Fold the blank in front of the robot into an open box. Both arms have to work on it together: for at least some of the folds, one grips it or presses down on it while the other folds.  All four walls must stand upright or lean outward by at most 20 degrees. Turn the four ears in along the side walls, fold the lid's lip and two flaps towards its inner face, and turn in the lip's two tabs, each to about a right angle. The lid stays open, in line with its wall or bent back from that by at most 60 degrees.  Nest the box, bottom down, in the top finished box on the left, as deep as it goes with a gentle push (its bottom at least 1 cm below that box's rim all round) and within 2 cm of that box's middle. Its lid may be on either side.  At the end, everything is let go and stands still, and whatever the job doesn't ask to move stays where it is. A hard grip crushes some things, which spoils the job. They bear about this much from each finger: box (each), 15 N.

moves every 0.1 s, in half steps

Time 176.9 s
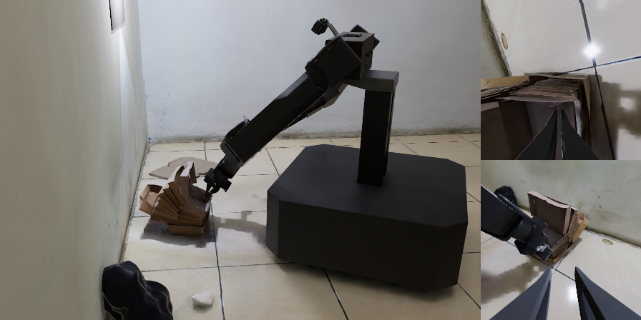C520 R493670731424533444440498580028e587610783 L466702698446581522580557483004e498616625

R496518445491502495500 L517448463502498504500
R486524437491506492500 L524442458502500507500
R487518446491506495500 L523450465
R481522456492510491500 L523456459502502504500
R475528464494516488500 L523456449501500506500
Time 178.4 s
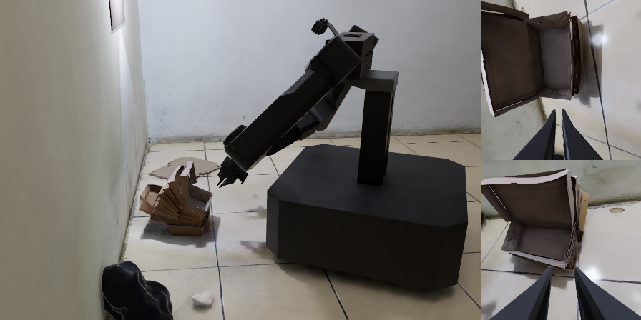C520 R478687706418547469477523595028e576630759 L480678666439576522575565487007e497608587

R480528474496512489500 L507500475
R480532489499516486500 L502500488
R476532486499516486500 L500500490
R484520479498510493500 L499502489
R486522492499512492500 L498502490
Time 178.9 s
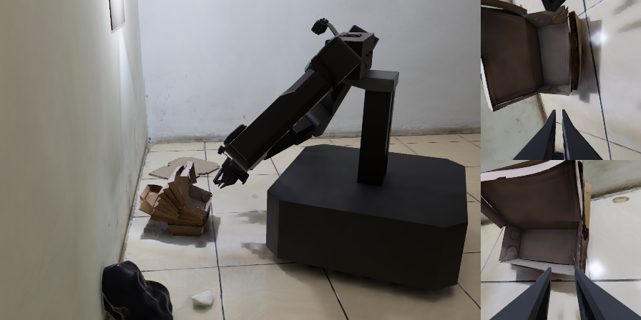C520 R473691701419553475488527596028e571634750 L480678664438576522575565486007e498607585

R489528504502514488500 L499502494
R490530502502514488500
R493520497500510490500
R497518503502508491500
R501518514503508493500
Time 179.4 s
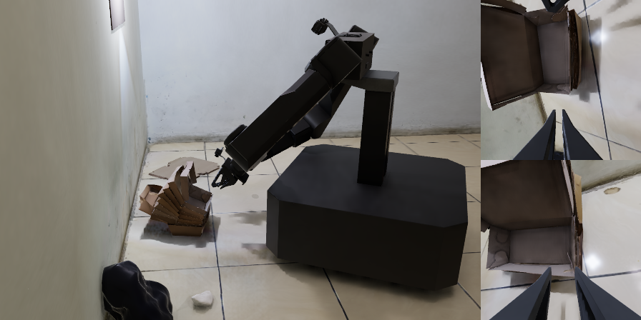C520 R472694702421559483499526596028e570635747 L480679664438576521575565486007e498607585

R503518515503508493500
R502516510502506494500
R502512504
R500512500
R500512500
R500512500
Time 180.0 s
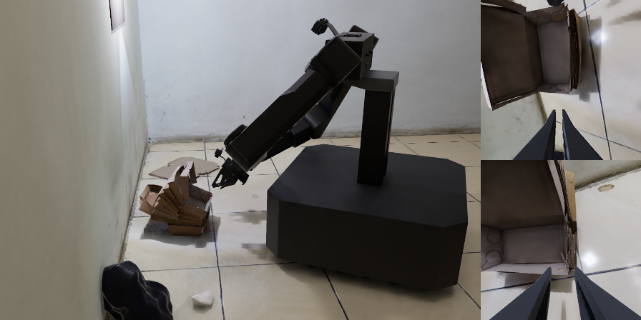C520 R472695704422560485502526597028e570635747 L480679663438576521575565486007e498607584

R500510500
R500510500
R500506500
hold
hold
